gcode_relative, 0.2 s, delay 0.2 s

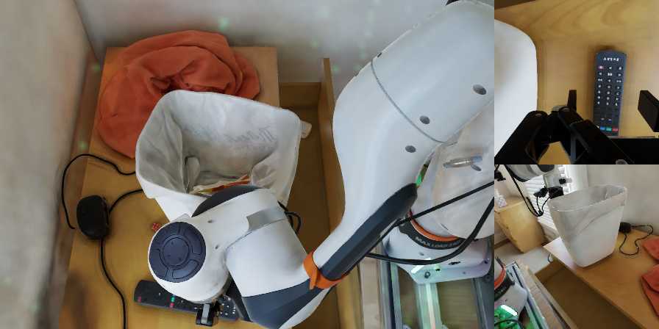R 398 170 142, -8 -19 -98, 9 98 -19, 64. Camera 332 433 1022, 4 -51 -86, -100 -7 0

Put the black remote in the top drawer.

G91 G1 X-1.6 Y-0.1 Z-13.5 A0.0 B-0.3 C0.1 S63.5
